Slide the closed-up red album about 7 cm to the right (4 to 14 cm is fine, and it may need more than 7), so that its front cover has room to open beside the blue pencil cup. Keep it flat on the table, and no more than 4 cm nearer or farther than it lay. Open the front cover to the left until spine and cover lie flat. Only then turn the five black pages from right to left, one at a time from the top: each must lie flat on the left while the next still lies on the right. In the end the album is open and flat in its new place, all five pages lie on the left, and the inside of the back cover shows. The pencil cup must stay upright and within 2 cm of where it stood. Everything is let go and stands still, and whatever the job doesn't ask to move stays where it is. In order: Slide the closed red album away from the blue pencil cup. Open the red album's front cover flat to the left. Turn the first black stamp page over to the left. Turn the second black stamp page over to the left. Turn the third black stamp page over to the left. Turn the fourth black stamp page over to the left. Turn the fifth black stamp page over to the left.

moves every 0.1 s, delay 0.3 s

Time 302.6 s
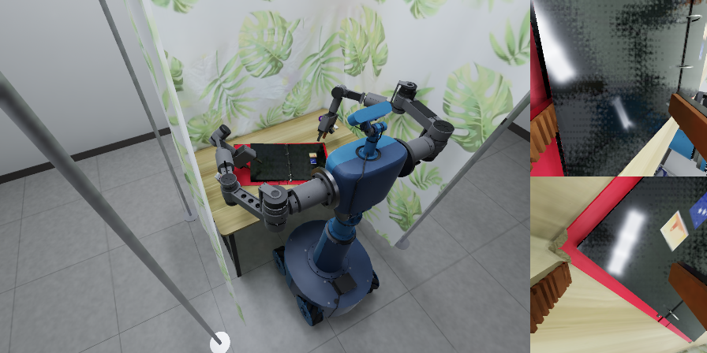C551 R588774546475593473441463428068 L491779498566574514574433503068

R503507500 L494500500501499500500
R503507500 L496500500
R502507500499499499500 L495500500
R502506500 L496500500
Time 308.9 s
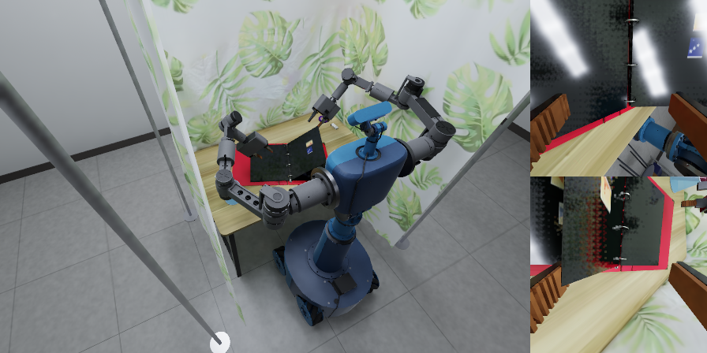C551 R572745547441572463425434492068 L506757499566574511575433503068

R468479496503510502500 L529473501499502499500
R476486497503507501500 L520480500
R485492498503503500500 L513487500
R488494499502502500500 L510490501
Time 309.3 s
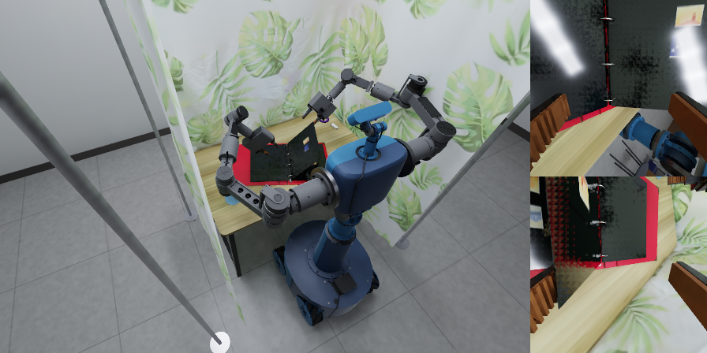C551 R560737545433569473427432504068 L518746499568573509573432503068

R487494498502503500500 L510490501
R487495498503503500500 L511490500499501499500
R487495498503502500500 L511490500
R487494498502503500500 L510490500
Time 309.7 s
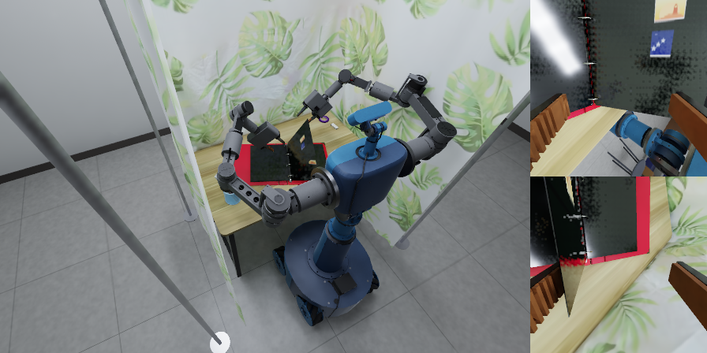C551 R554734545432570478427431505068 L523741499568573509573432503068

R490496499 L507493500
R490497499502501500500 L507493500
R488497499503502500500 L509492500
R486497499504502500500 L510491501500501500500
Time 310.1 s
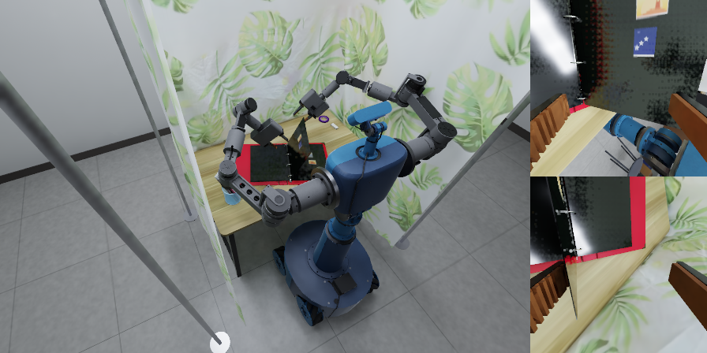C551 R549732544431571483428431505068 L526738499568573507573431503068

R486497499504501500500 L509491501
R486496499503501501500 L509491500499501499500
R486496498503502501500 L510491500
R486497498503502500500 L510492500
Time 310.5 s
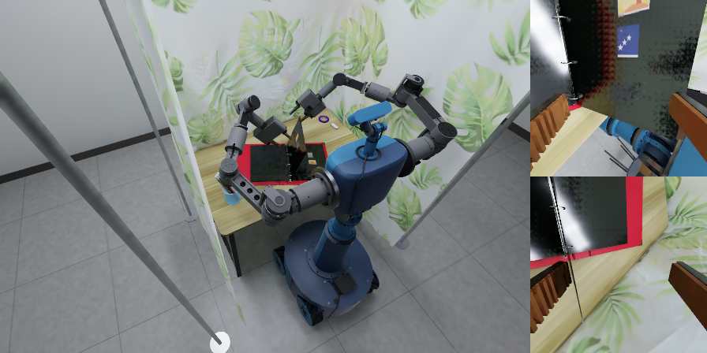C551 R543731544431571488428431503068 L530734500569572507573431502068

R490498499 L507494500
R490499499503500501500 L503497500
R487500499504500501500
R486500499504500501500
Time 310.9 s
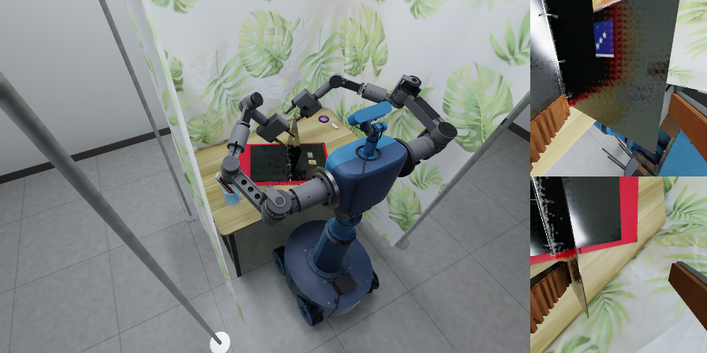C551 R538729543430571492428430502068 L534731500569572506572431503068

R486500498505500501500
R486500498505500501500
R485500499504500501500
R485500499504500502500
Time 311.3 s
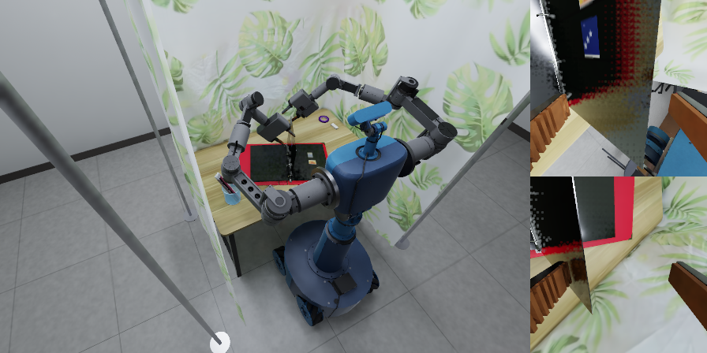C551 R532728543429570498430429497068 L534730500569572506572431503068

R491500498
R501497499501500499500 L494502500
R506494499 L488504500
R507492500500500498500 L487505499
